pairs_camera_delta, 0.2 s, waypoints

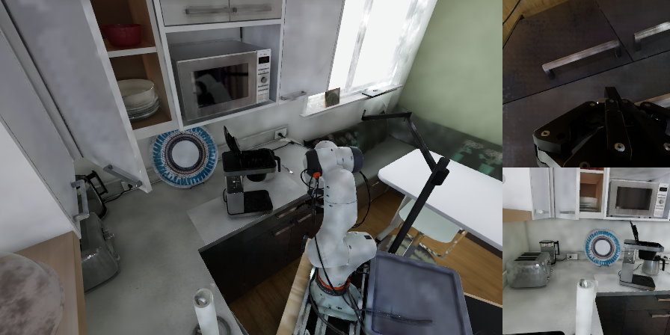R 373 247 1511, -21 50 84, -96 5 -27, 0. Camera 1208, 0 -80 -60

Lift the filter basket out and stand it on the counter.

position x=-8 y=-37 z=-67 rotation rx=-1.5 ry=-4.1 rz=-3.9 grip=+15
